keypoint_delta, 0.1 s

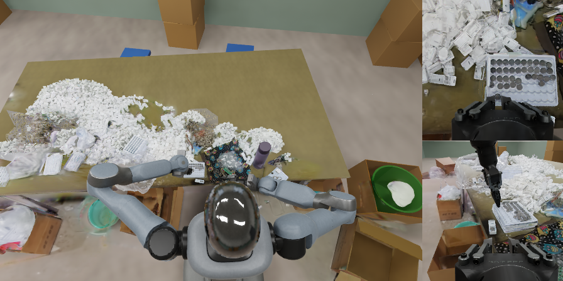R 16 1268 462, -88 40 25, 27 0 96, 28. L -181 1291 518, 1 98 22, 100 0 -2, 12. Camera 1325, -2 86 50, 100 2 0

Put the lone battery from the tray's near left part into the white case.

R500500500499500496501500505 L500500500493500500507500500
